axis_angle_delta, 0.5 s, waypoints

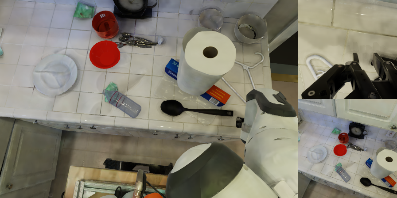R 397 -429 38, 33 3 -94, -16 99 -2, 30. Camera 227 -34 860, 26 3 -97, 10 -100 0

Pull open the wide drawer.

position: -11.7 3.8 -1.0; rotation: -0.35 -0.28 -0.90 3.7; gripper: 3.0
